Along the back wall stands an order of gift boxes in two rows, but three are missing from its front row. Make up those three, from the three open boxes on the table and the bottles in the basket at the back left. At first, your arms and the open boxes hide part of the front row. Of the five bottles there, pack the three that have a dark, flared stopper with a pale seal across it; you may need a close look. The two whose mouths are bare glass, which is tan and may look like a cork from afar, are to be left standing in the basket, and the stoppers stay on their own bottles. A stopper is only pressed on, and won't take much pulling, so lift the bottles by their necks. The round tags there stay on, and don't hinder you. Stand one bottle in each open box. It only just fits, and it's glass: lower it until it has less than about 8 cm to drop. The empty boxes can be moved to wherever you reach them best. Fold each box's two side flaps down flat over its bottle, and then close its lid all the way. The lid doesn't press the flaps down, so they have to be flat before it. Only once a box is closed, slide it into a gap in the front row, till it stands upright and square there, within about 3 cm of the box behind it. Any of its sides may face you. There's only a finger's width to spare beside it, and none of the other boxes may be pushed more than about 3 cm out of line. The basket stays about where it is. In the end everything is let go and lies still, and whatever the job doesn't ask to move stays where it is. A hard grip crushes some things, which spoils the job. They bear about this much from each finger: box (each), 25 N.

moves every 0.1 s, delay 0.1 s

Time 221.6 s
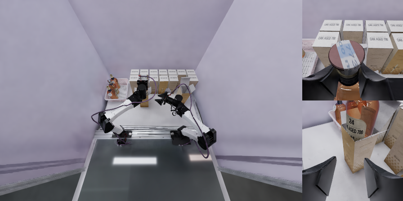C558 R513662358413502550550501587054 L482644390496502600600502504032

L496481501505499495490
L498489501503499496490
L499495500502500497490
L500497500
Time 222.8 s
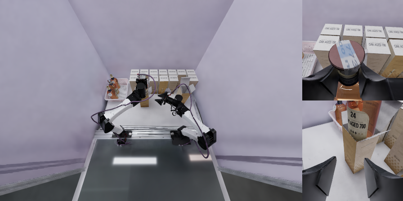C558 R513662358413502550550501587054 L481640391495500600600498505032

L501497500
L501503500504500497490
L501509500505500495490
L501521500505500495490
L500527499505500496490
L499526498506500495490
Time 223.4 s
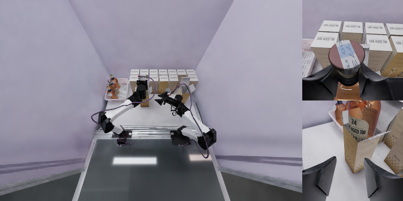C558 R513662358413502550550501587054 L482650391496502600600499504032

L498521497507500493490
L498516497509500492490
L498514497509499492490
L498515497509499492490
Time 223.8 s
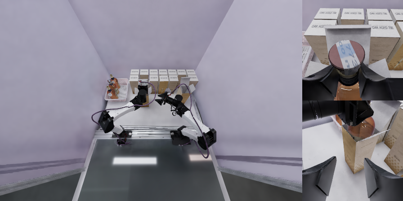C558 R513662358413502550550501587054 L482662391496503600600501504032

L498519497508499493490
L499524498505499496490
L500529499503499498490
L501520500503499498490
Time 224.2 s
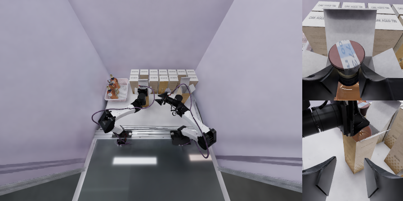C558 R513662358413502550550501587054 L481670390496501600600498504032

L502512501503499498490
L502504501503499498526
L502499501504499497526
L502499501504499497525
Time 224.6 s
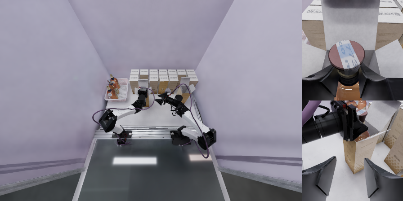C558 R513662358413502550550501587054 L481671390496498600600494503044

L501525500494499507500
L503557502484499517500
L504567504481499520500
L503565503481499520500
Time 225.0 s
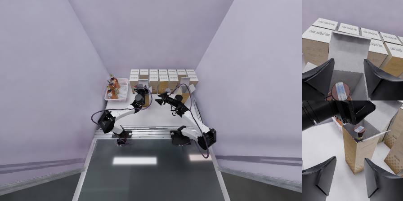C558 R513662358413502550550501587054 L481658390495484599598478502057

L490545498481501520486
L477518494482503518486
L477503493486504514490
R499503512498506497485 L473493491487511510489
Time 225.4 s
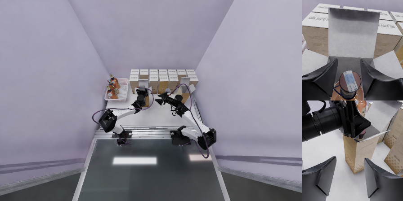C558 R513662358413502550550501587054 L479669390496496600600492504044

R498506524496511494485 L476495492487518508489
R497510537494517491475 L478502493484524508483
R499512546493521489485 L479505491483527508490
R502515549492524488476 L486508488482530508484
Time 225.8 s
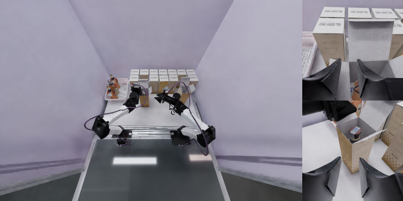C558 R511664365419509557558502582026 L466664390508502600600498492025

R503515549491526487485 L490509486481532507490
R505514546491525488479 L491507484482533507486
R506513542491523488488 L491505482483534507492
R509511528494517492494 L491507477485532507486
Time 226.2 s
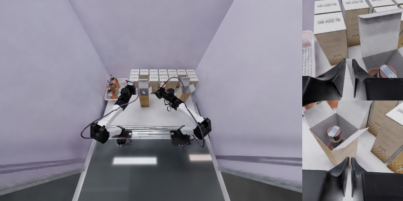C558 R509667379433522571573501568000 L458664391529515595596499471008

R509508516496512494500 L494508474487528507492
R508505505497507497500 L497510472488524506500
R505501502499504498500 L501507474491520504500
R503498502499503499500 L501504476493514503500
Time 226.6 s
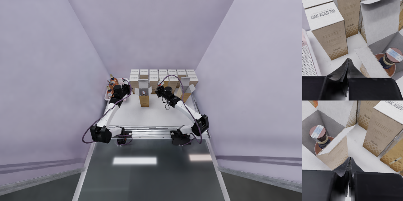C558 R511670383441528575579500562000 L454667389545525586589500453000

R502497502 L500502478495510502500
R501496501 L499502479496507501500
L497502480497505501500
L495505481497504501500
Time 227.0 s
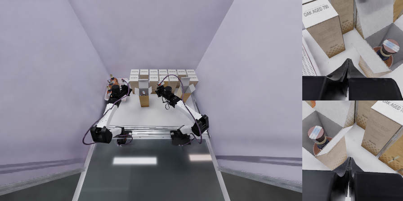C558 R512669383442528577580500560000 L453667386550526583586500449000

L495511481495504501500
L496513483494504501500
L498511485495503501500
L500509486495503501500
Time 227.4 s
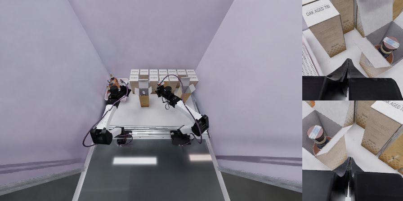C558 R512669383443528577580500560000 L451667385550525583585501448000

L501509486495503501500
L501507487495503501500
L501507488495503501500
L500507489495502501500
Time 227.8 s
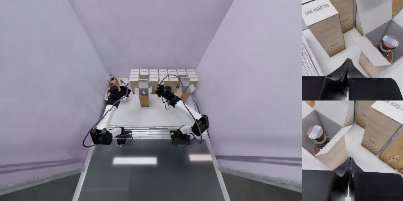C558 R512669383443528577580500560000 L451668384552525582584501446000

L500507491495501500500
L500507494496501500500
L500506497497500500500
L499503499
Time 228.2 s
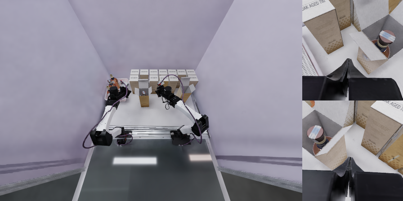C558 R512669383443528577580500560000 L451669381553528580584500445000

L500501501
hold
hold
L500499502
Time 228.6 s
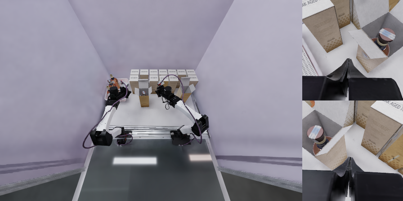C558 R512669383443528577580500560000 L451670381553529580584499445000

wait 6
R492504507
R485508514500499500500
R473505513
R466500509
R462490503502500502500 L502511503
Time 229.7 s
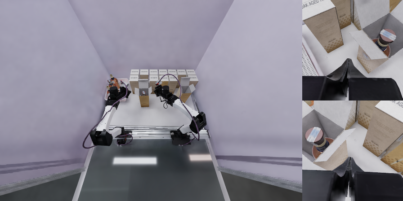C558 R506673386442531575579500562000 L451669381552529580584500446000

R463483501503502503500 L504522506
R468488502503503502500 L506534508
R471495503502504501500 L508539510499499500500
R476505504501505500500 L518528510
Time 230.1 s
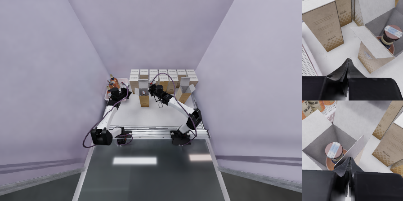C558 R493670385439529573577500564000 L451677383551530580584499446000

R479510504501505500500 L527514509
R489514505501505501500 L529488507503499499500
R496516506501504501500 L525470506503498498500
R502512506502504502500 L514466505502496498500
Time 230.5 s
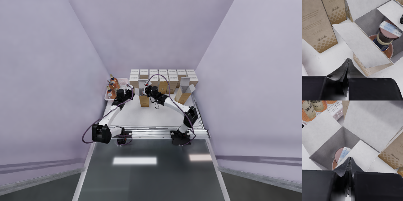C558 R485673385439530574577499564000 L460683384553531579583501444000

R505518505501504501500 L518460505501496498500
R505526504500503500500 L524466502499497498500
R505524503500503500500 L521480500496498499500
R506523502499503498500 L523491500496498499500
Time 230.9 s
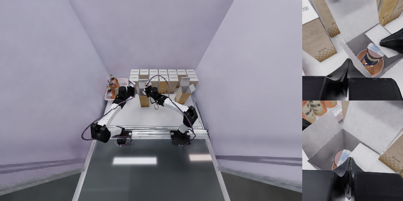C558 R484674386439526575578500563000 L467671386553527581583503445000

R507523501498503497500 L522500501496497499500
R507523501497503496500 L525506501496497499500
R507523501497503496500 L527506501498498499500
R512509501496503496500 L516507502500497498500
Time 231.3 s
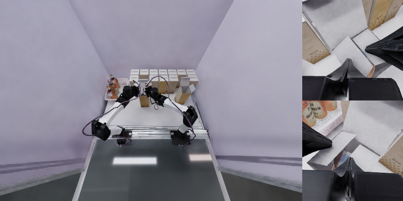C558 R484674386439523576578500563000 L475673385553530579583502444000

R517494501496502495500 L506507504501496497500
R518489500496502495500 L500507504501497497500
R530488500496501495500 L500516502500498498500
R542486501498501497500 L500521500
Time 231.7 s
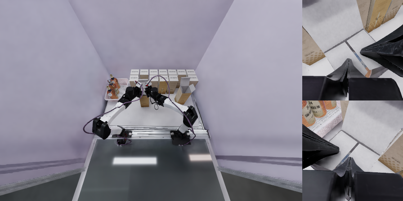C558 R485674386440526576578500562000 L478675386552529581584502446000

R548484508499496498500 L500521499
R546483513501491500500 L499521498496499500500
R528483520503482502500 L498521496494499501500
R513487524504475502500 L498521496493499502500
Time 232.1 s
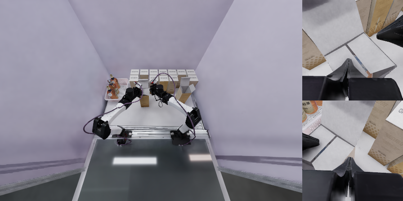C558 R498672391441528576579501561000 L479675387552523582584502446000

R500488524504470503500 L493507495492499502500
R492486525505469504500 L489494495492499502500
R491485517506472504500 L488488494492499502500
R492482513506474504500 L481487494494499501500
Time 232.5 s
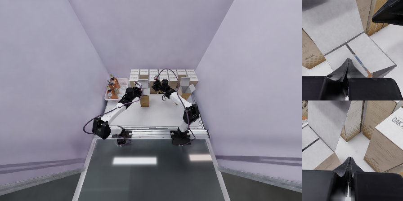C558 R502674403426528561564504576000 L478675387551527581584502446000

R494479511507476504500 L477486494
R496478512507478504500 L476484494
R499484509505481503500 L479484493
R500488506503484502500 L486484493501503499500
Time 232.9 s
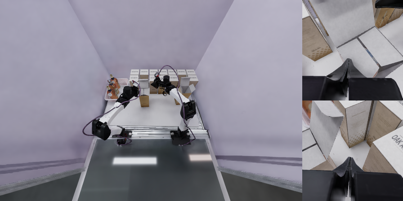C558 R501671408416523550552503586000 L471674387548531582586500449000

R500489503503486502500 L490484493502504499500
R501488502503487502500 L492483493503504499500
R503489503503489502500 L492482494504504500500
R504489504503490501500 L491481494504504500500
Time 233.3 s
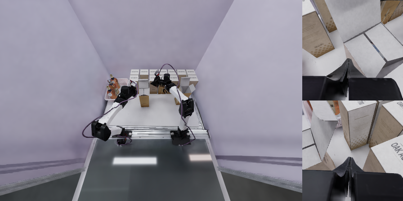C558 R500671411411521541543503590000 L467675387548532581586498449000

R504490504503490501500 L491482495504504500500
R504490502502491501500 L493483495504503500500
R504490500502493501500 L497482495504503500500
R504491498501495501500 L500482495505504499500
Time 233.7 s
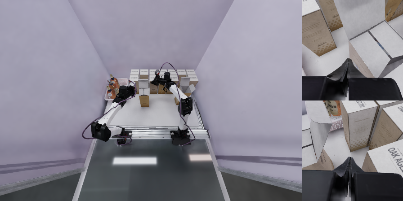C558 R500671413409520536537503593000 L464674386548533581586498449000

R504490497502496501500 L500482495505503499500
R504490497502496501500 L500482496505503500500
R504490498502496501500 L500482496505503500500
R505490498502497501500 L500484497504502500500
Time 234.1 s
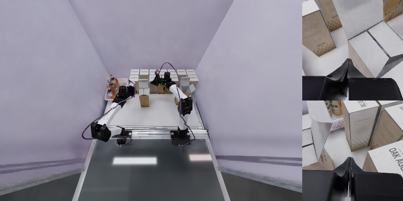C558 R500671413408520534536504593000 L464673386550532581586498448000

R505491499502497501500 L500487499503502500500
R503495499 L500491500
R501497498 L500497500
R500498499
